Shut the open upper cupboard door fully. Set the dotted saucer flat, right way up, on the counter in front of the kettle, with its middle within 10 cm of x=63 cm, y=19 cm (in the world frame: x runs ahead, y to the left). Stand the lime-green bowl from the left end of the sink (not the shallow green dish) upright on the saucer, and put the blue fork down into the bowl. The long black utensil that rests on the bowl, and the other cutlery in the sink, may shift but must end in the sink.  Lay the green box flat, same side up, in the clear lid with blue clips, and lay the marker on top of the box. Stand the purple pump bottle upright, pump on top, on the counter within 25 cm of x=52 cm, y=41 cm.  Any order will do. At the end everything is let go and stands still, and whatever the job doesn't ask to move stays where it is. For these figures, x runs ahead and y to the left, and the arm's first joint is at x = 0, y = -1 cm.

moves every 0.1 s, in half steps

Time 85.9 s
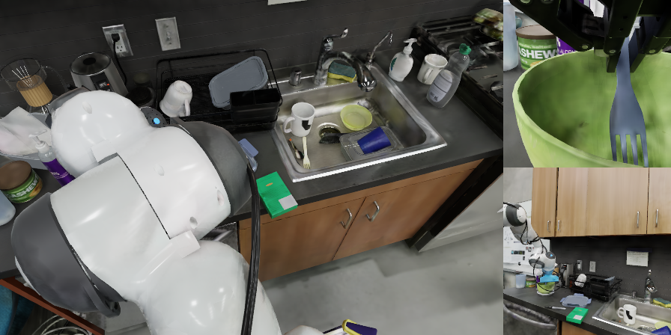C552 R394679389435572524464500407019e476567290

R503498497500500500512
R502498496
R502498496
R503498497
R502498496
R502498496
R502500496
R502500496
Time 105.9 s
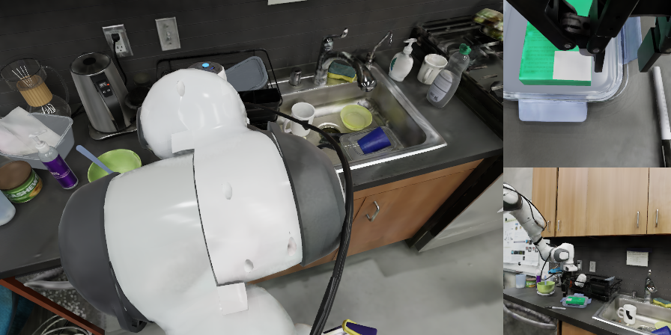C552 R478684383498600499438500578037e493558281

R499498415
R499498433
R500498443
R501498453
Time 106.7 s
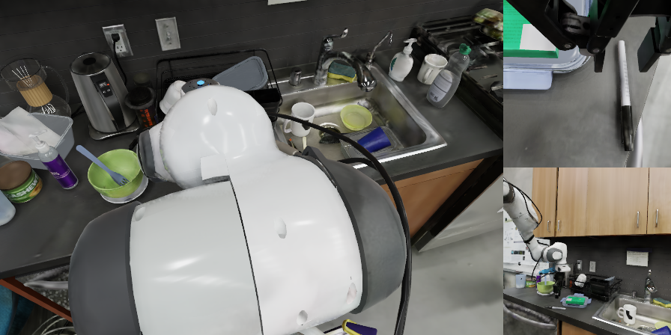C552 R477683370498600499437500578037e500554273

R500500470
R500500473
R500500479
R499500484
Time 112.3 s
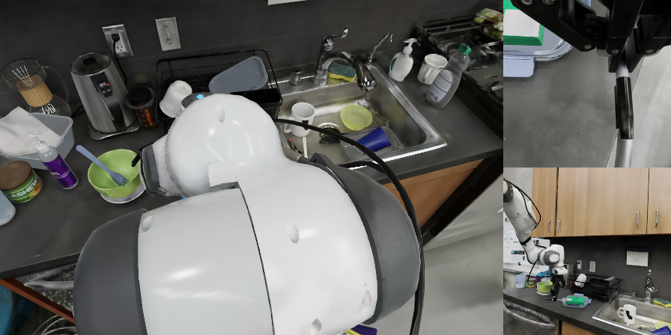C552 R478687365499600500437500577011e502554271

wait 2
R501480526
R502460550
R503450575500502500490
R504448594
R505460598
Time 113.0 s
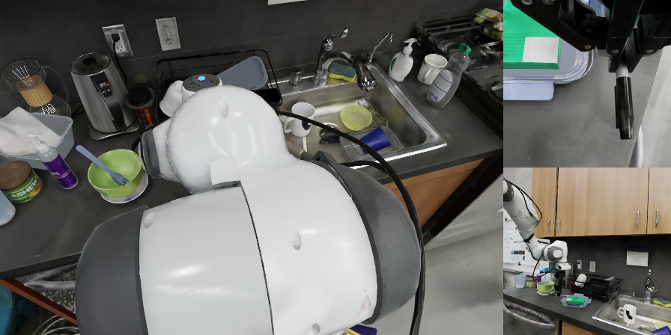C552 R479679373499600501438498579011e501554272

R503486605497500500490
R504510609
R504524609496500498490
R504538612
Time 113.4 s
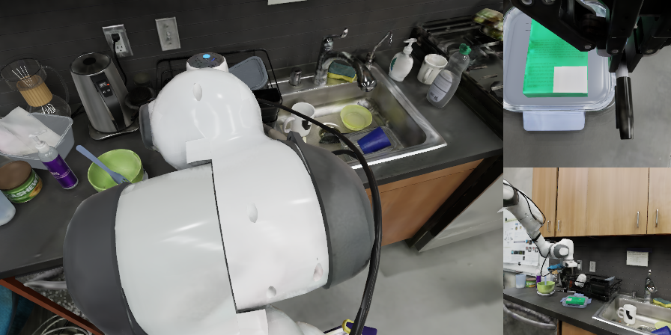C552 R480677386499600502440498580011e495557279

R502548613
R500550610
R498556599
R494558583496498501490
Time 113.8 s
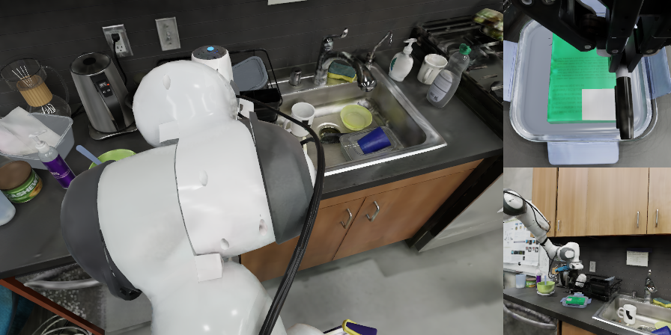C552 R481682398500600502441499580011e488563289

R492558569
R492550553
R489546539497496503490
R490542528497496503490
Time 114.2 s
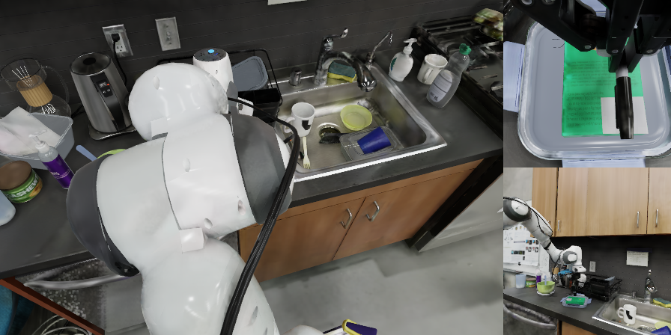C552 R482687403502600501441500581011e484568296

R489538521496494504490
R489536521497494505490
R490536519498496507490
R490536519500496506490
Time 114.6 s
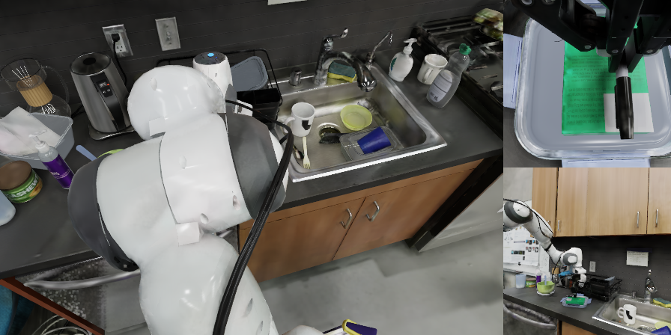C552 R481690404502600500441501581011e483569298

R490536519500496506490
R490532519501496504490
R490526519501496504490
R492522521501496504490
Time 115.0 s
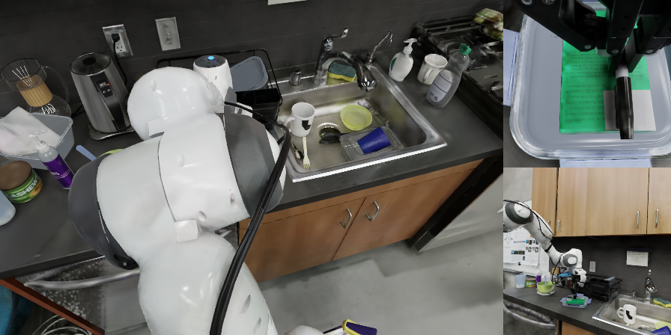C552 R481692403502600499441502581011e483570298

R492520521500496506490
R490518522500496506490
R490520519500496506490
R493518517
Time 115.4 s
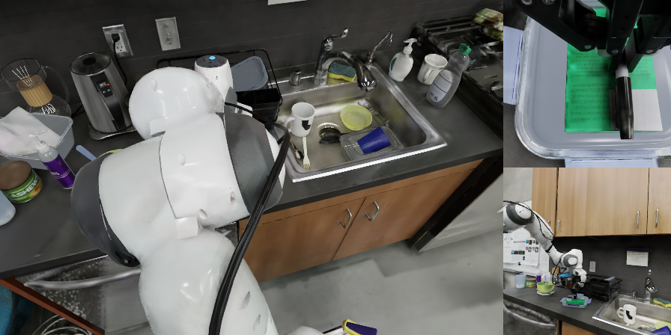C552 R481693405501600499440501580011e483571299

R495514512
R497508508
R498500504
hold
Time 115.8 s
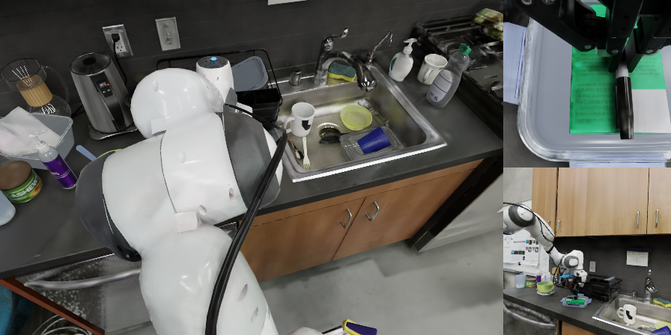C552 R480695406500600499440500580011e482572301

hold
R499500496
R499500496
R500500497
R500498497
R500498497
R500498497
R500498497
R500500497500500500522
R500500497500500500522
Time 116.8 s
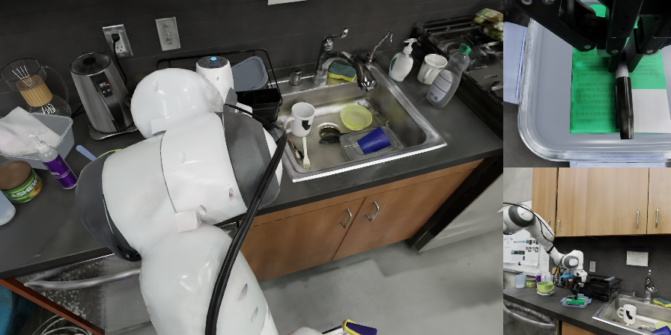C552 R480695407500600499439500580016e482572301

R500500497500500500521
R502500496500500500511
R502500496
R502500496
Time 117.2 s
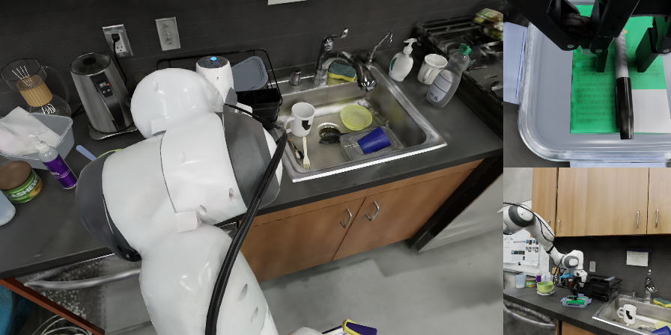C552 R480695406500600499439500580033e483572301

R502500496
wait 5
R500466497
R500436497
R504400483500500500540
R512374468499500499540
R518366449499500499540
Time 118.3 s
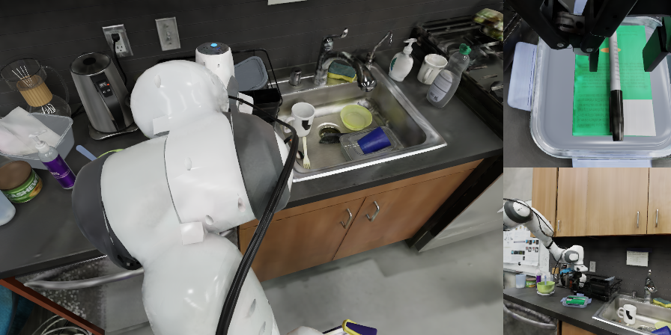C552 R480683406498600501439499579050e485568296

R522368432497502497540
R522390429497504497535
R519412434497504497526
R514446453499504496517
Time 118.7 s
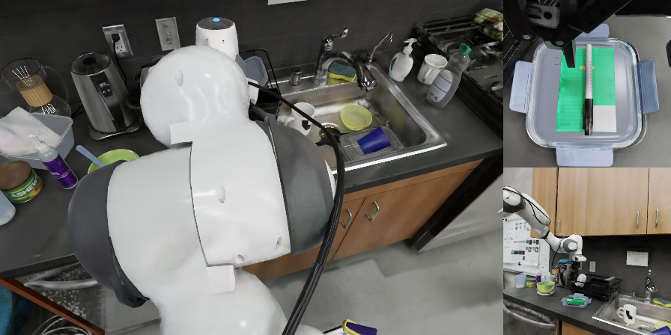C552 R483667399497600501438498579086e492560286

R510472469499504496507
R507490481497504494500
R506498489497504494500
R507498493498504491500
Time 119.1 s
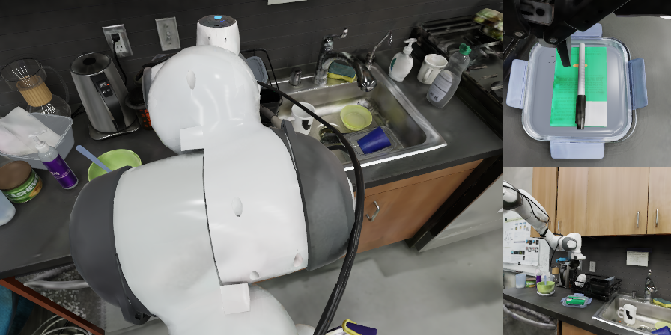C552 R483665396497600501438498579089e494558282

R507496496499504493500
R506496497497504494500
R504496499
R503494500
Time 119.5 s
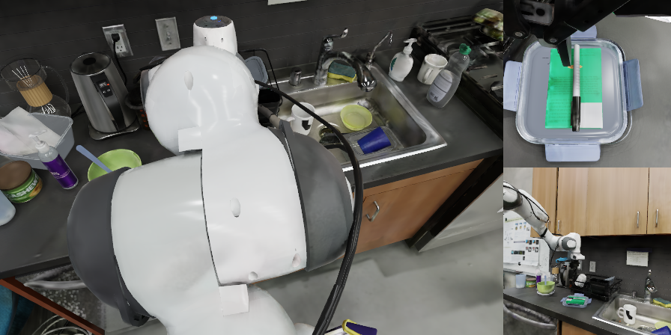C552 R484665395500600500440500580089e494558282

R503494503
R501494504
R498496504
R498498504
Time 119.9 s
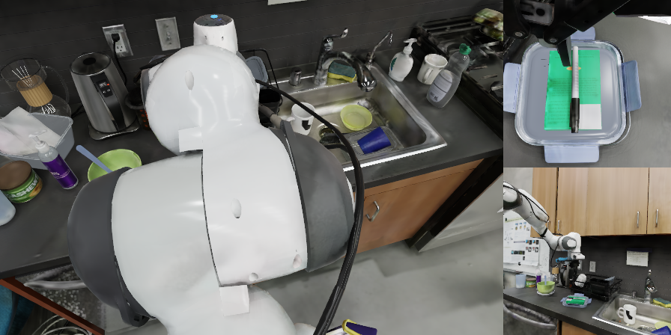C552 R484664395500600499440500580089e494558282

hold
hold
hold
hold
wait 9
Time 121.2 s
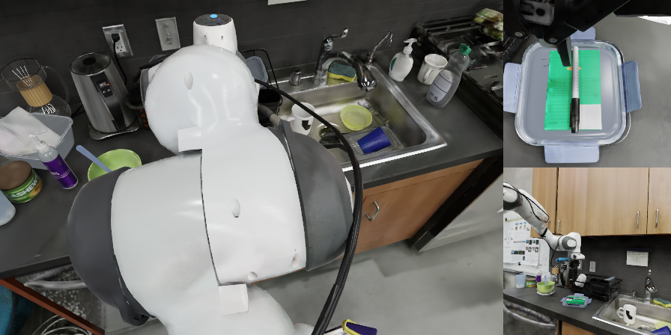C552 R484665395500600499440501580089e494558282

hold
hold
hold
hold
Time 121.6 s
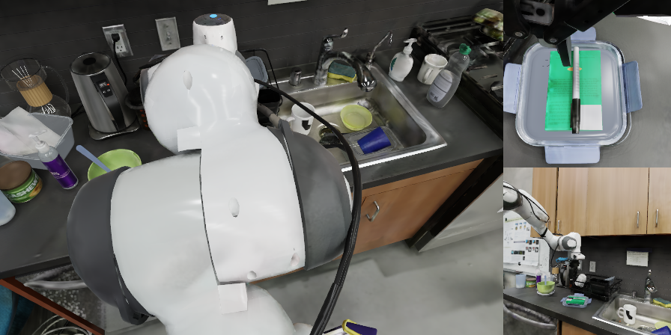C552 R484664395500600499440501580089e494558283

hold
hold
hold
hold
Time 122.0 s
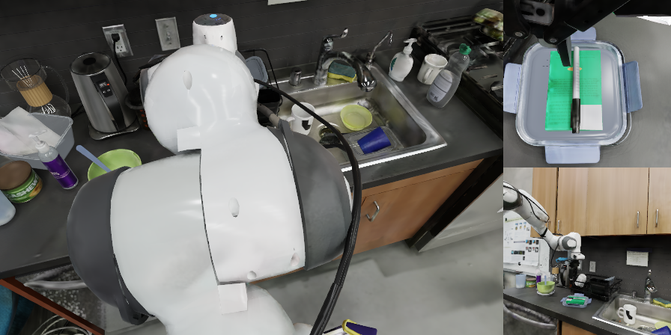C552 R484664395500600499440501580089e494558283

done
